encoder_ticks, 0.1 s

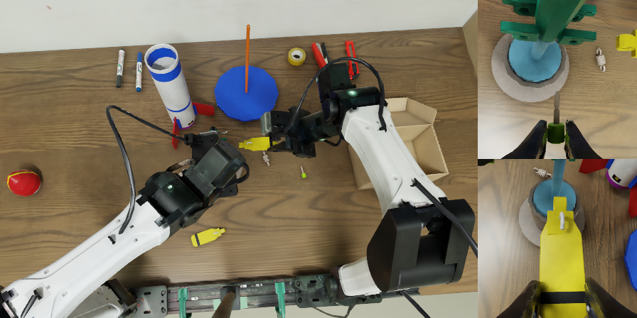R joints 4 96 76 -60 -42 -86, 328 -116 178, 7 68 -73, 99 0 10, 29. L joints -50 83 65 -42 -12 -49, 262 6 171, 48 -21 -86, 0 -97 23, 10. Camera 54 -25 835, 34 -2 -94, -7 -100 0
2095,3141,2912,1370,1570,1072,29,1481,2989,2783,1567,1909,1488,10

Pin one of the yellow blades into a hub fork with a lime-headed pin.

2103,3153,2938,1378,1537,1085,0,1490,2996,2814,1575,1910,1491,0
